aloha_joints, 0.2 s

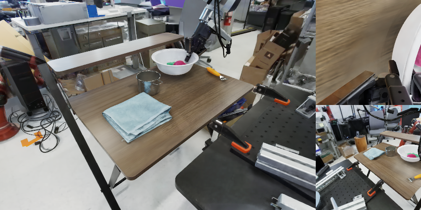R joints -17 60 -5 -72 43 120 -36, 705 -151 57, 11 51 -85, 15 84 52, 10. Camera 181 468 372, 63 -51 -59, -64 -77 -2
[-0.300, 1.045, -0.095, -1.261, 0.743, 2.099, -0.622, 0.12]

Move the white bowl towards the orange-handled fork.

[-0.299, 0.994, -0.100, -1.311, 0.730, 2.067, -0.619, 0.00]
